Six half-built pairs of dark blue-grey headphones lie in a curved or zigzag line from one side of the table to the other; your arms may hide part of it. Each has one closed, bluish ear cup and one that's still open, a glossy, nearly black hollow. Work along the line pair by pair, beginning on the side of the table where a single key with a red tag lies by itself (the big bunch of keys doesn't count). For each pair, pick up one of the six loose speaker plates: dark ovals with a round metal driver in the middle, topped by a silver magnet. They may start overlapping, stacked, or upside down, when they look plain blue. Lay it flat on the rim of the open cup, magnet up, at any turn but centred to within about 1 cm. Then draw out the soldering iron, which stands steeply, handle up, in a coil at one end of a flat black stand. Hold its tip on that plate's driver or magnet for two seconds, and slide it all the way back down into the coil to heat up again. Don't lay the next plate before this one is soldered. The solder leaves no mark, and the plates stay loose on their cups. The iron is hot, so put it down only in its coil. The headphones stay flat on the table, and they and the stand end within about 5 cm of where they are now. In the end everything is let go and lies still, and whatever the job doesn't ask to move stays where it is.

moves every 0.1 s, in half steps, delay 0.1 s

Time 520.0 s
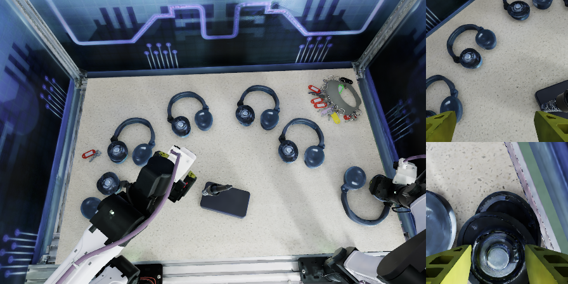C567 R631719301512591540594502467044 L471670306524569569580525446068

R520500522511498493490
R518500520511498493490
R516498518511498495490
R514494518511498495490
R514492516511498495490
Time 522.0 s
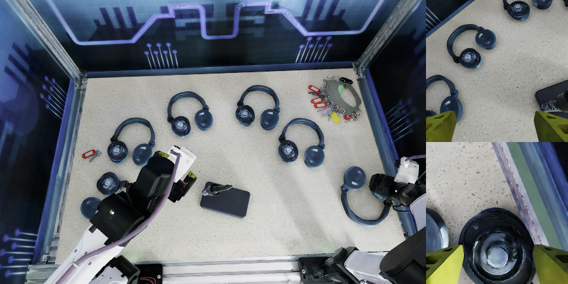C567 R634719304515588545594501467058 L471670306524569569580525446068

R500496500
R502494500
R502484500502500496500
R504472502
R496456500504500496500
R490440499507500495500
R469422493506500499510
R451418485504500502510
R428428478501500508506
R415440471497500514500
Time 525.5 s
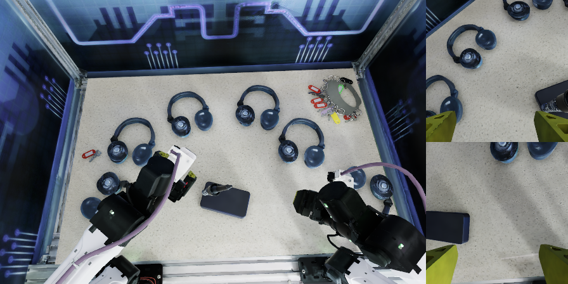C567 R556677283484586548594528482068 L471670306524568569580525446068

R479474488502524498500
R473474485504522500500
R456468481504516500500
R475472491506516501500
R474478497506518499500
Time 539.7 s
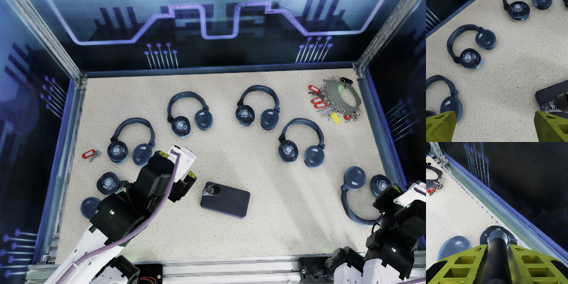C567 R625691292555548568578500437016 L471670307524568569580525446068

R493532487489502511490
R493532487489502509490
R493528491491500509490
R493526491491500507490
R493522491493500507490
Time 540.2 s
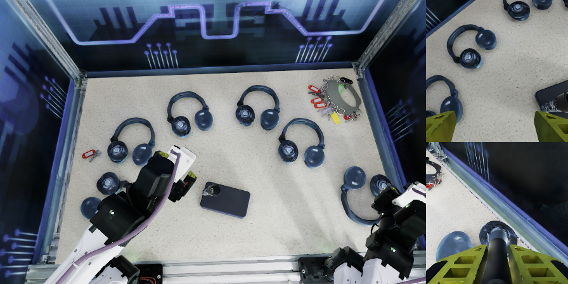C567 R624692292554550567578500437016 L471670307524568569580525446068

R495520491493502507490
R495520491493502507490
R495520491493502507490
R495518493493500505490
R496512496495500506490
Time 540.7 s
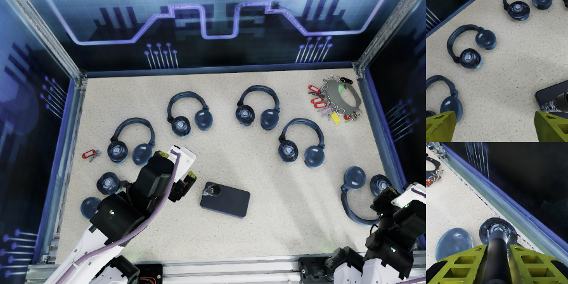C567 R624694291554552566578500437016 L471670307524568569580525446068

R498508498
R500504498
hold
R500500498
R500498500500500500490
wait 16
R504488504504500496490
R505478507507500495490
R509470511511500491490
R511462513513500489490
R511464513513500489490
R511464513513500491490
R511466513513500491490
R511464513513500491490
R511464513513500489490
R511464513513500489490
R511460513511500491490
R509458511511500491490
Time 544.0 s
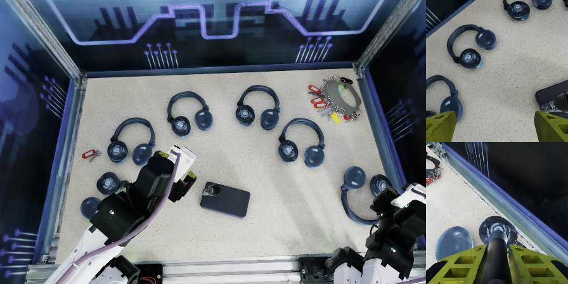C567 R624693291554552566578500437016 L471670307524568569580525446068

R499454508509500495490
R489456505504498498490
R468458503500496504490
R446466498493494511490
R428480493486492517490
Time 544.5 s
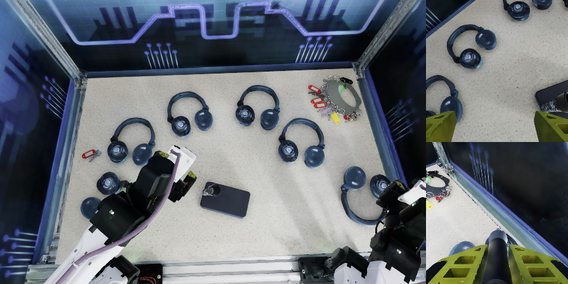C567 R622682294553546571580501439016 L471670307524568569580525446068

R423488484484494520490
R436502477482500518490
R434510473480502520490
R432514473478504520490
R428512474476502520490
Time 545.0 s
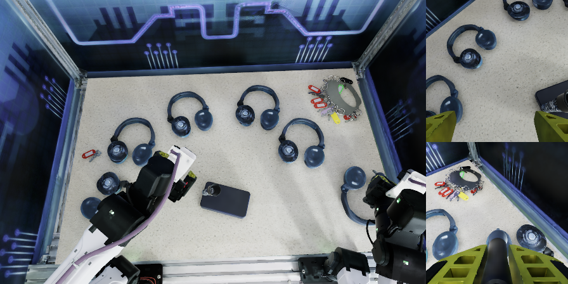C567 R605674295539552576586508450016 L471670307524568569580525446068

R461520474478508514490
R465524472477512512490
R459520472477512510490
R434508479477502512490
R462510480481508506490
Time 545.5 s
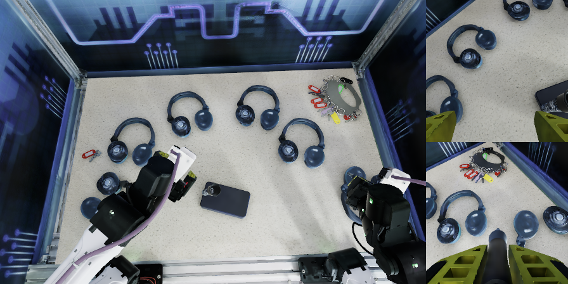C567 R588671294525561575589515458016 L471670307524568569580525446068

R472512477481512504490
R464510476481510504490
R444502480479502504490
R463508484482504500490
R470510483484506498490
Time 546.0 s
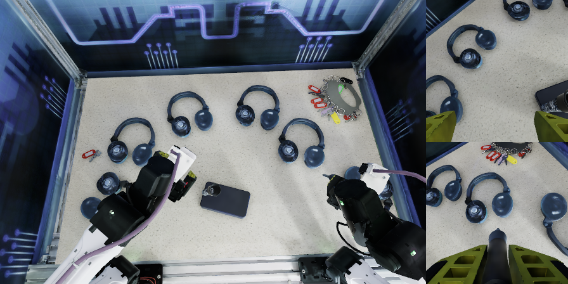C567 R573668294514569572590522462016 L471670307524568569580525446068

R464506480484504500490
R444498482484498502490
R463504486486500497490
R463508486484500496490
R457508484484498496490
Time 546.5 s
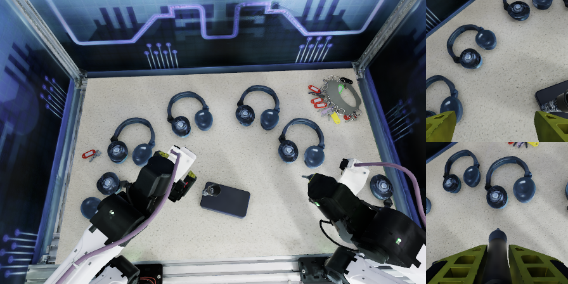C567 R560666294506573568589527463016 L471670307524568569580525446068

R439498484484494502490
R457506484484494498490
R457510484482494498490
R452508483482492498490
R431502483482488500490
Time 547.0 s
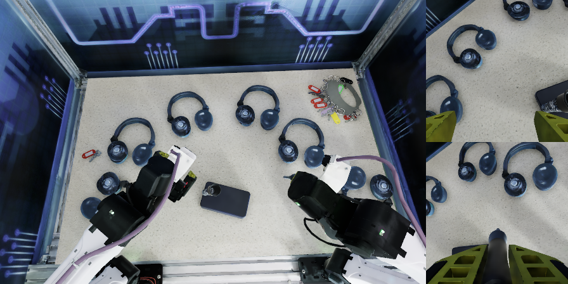C567 R547662294497576565588532466016 L471670307524568569580525446068

R452510483484490498490
R454512483484492498490
R447510484484490498490
R427504486484488502490
R449512487484490496490
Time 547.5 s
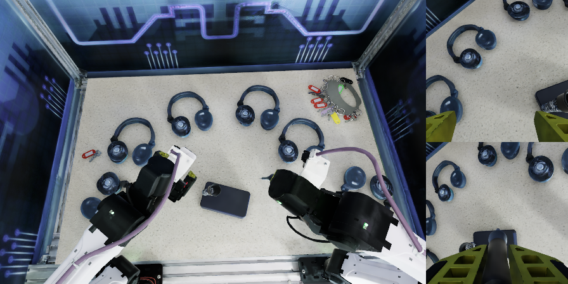C567 R533658293486579560588538471016 L471670307524568569580525446068

R447518486486490499490
R439518488486488501490
R437518487488488501490
R431524491488490503490
R434530493490490503490
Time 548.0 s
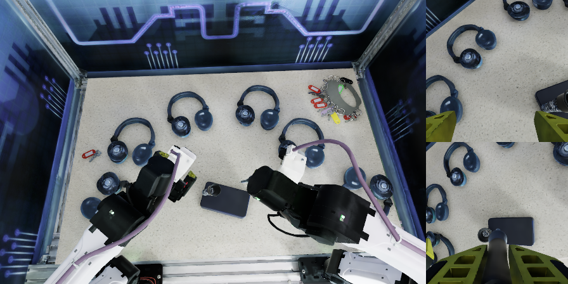C567 R521658292478581554588541474016 L471670307524568569580525446068

R444530494492492501490
R452534497494494501490
R460536496494494499490
R466538496494496497490
R474540495494496495490
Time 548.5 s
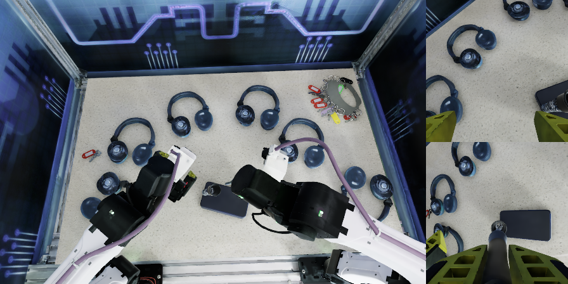C567 R512660293472581551586545476016 L471670307524568569580525446068

R483546494495496491490
R486548495495498491490
R491554493495498489490
R491554493495498489490
R491554493495498487490
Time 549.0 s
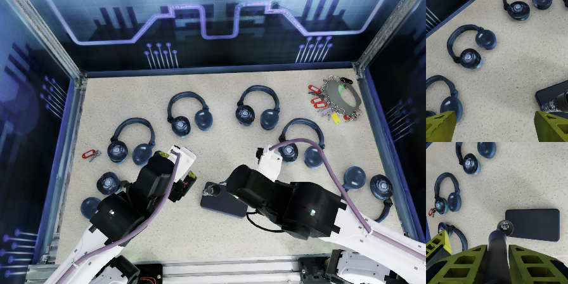C567 R509662293470581551585547476016 L471670307524568569580525446068

R490552495495498487490
R495548493495498487490
R499546494495498487490
R501542492495498487490
R501540492495498487490
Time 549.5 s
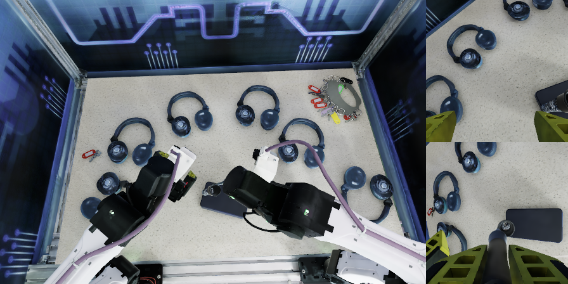C567 R507664293470581551585547477016 L471670307524568569580525446068

R503540492495498487490
R503540492495498487490
R503534494495498489490
R500520496497500492490
R502508498
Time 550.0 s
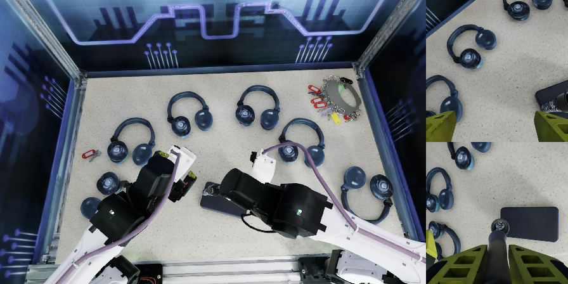C567 R507668293473583549587543476016 L471670307524568569580525446068

R502502498
R506500499
R506498501
R506498501
R506498501
R506500501
R506498501
R504498500
R504498500
hold
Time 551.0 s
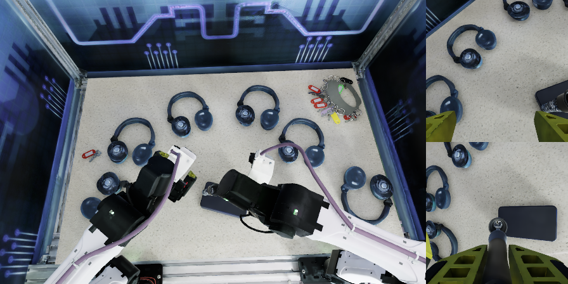C567 R507669292474584548588541476016 L471670307524568569580525446068

hold
R500496502
R500496502
R496502504
R492508503
R485520505
R479532506
R473544507
R469550507
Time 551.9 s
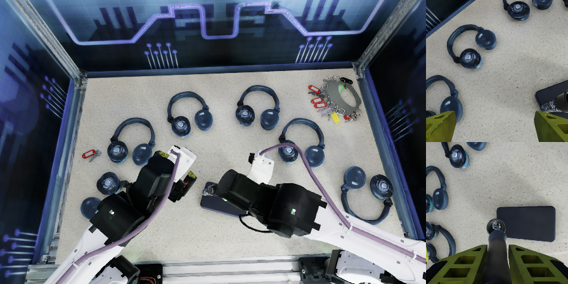C567 R507671293475584548588540475016 L471670307524568569580525446068

R469544507
R471534507503500506490
R477522506505500507490
R481514504503500506490
R486510503504498504490
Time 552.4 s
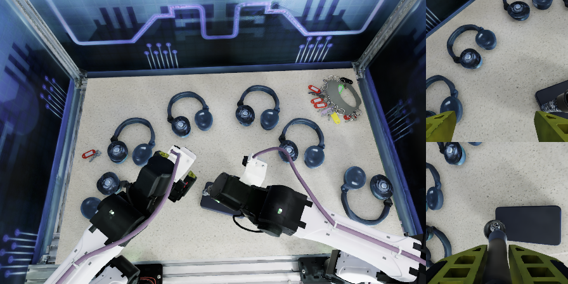C567 R505677293476584548588540475016 L471670307524568569580525446068

R488510503
R490512503
R490512501
R490512501
R490508501
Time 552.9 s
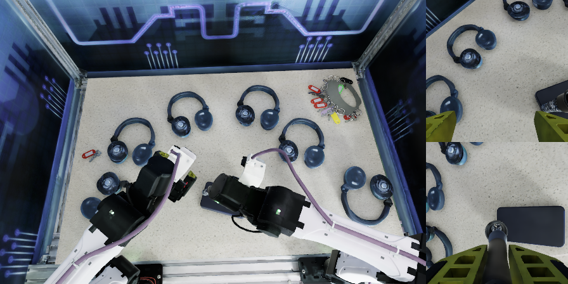C567 R504678293475584549588541476016 L471670307524568569580525446068

R490514503
R490520503
R487528505
R485530505
R481534506
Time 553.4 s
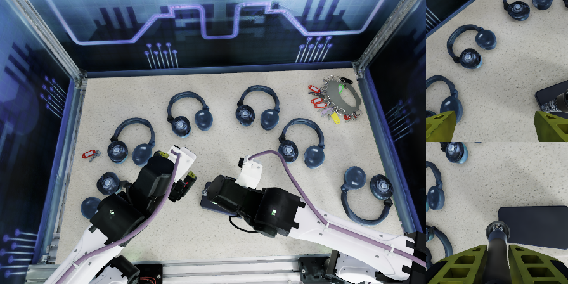C567 R502681294474583549588541476016 L471670307524568569580525446068

R481534504
R483528504
R485524505
R487518505
R487518505
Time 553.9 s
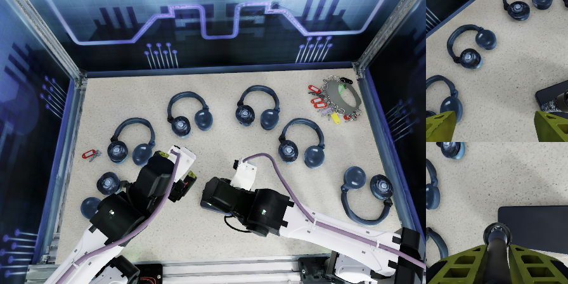C567 R500686294474583549588541477016 L471670307524568569580525446068

R490520503
R490518503
R492518501
R492518501
R494514501
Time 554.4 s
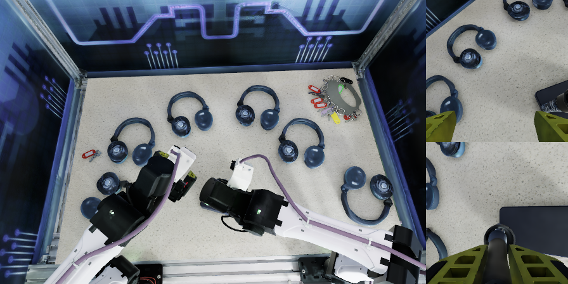C567 R498689295474583549588542477016 L471670307524568569580525446068

R496510502
R498506502
R500504500
R500506500
R500504500
R500504500
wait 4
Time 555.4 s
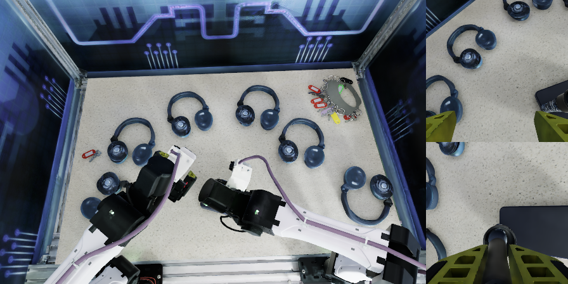C567 R497690295474583549588542477016 L471670307524568569580525446068

hold
R500502500500500500528
R500502500500500500528
R500502500500500500523
hold
hold
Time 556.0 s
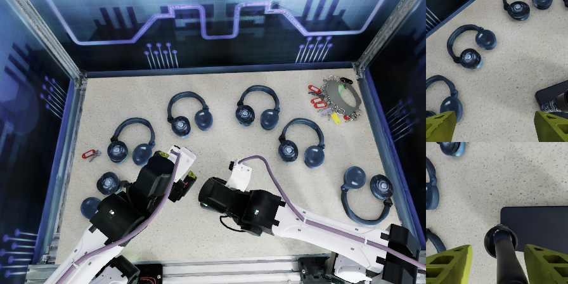C567 R497691295473583550588542477043 L471670307524568569580525446068

hold
hold
R503494492498500500525
R504488484498500500525
R508470467498500500513
R513454451
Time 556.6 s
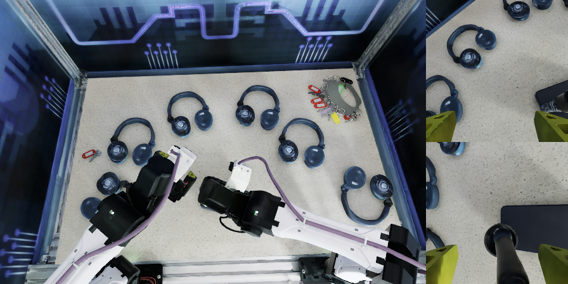C567 R497691294473583549588542477068 L471670307524568569580525446068

R520438442
R524418442
R527418457502504504500
R529428469502506502500
R530450483
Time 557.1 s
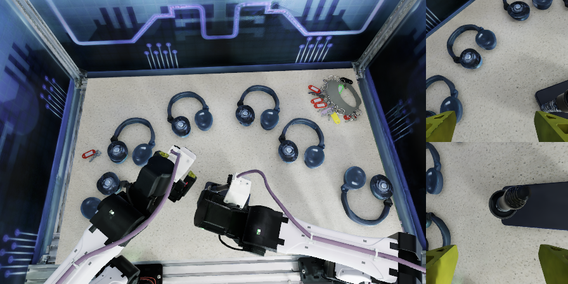C567 R496684284472583548588542478068 L471670307524568569580525446068

R527464491
R523468496
R518466498
R516464498
R514468497
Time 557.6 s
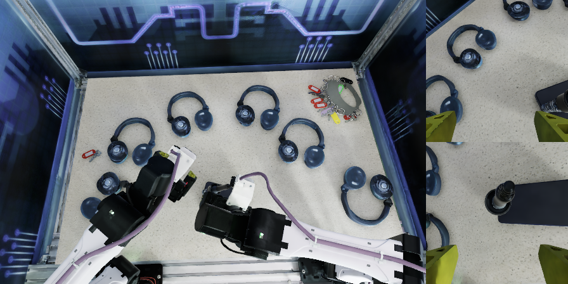C567 R498682283475584549588540476068 L471670307524568569580525446068

R510478497
R506492499
hold
R498504500
hold
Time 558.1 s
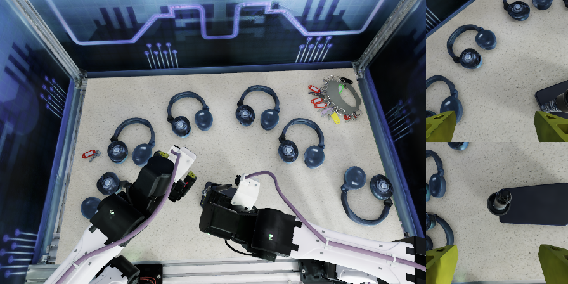C567 R500679282474583550588542476068 L471670307524568569580525446068

R496502500
R496502500
R496502500
hold
hold
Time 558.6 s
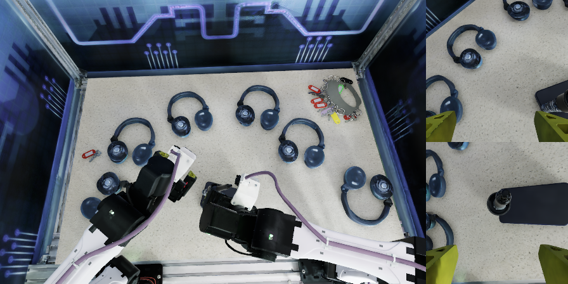C567 R500679282474583550588542476068 L471670307524568569580525446068

hold
hold
R500504500
R500504500
R500504500
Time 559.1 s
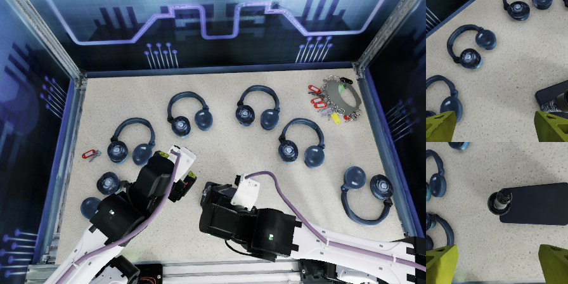C567 R500678282474583550588542476068 L471670307524568569580525446068

R500504500
R500504500
R500504500
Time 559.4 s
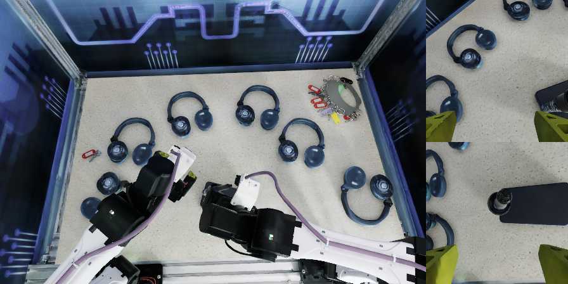C567 R500678282474583550588542476068 L471670307524568569580525446068

R500504500
R500504500
done
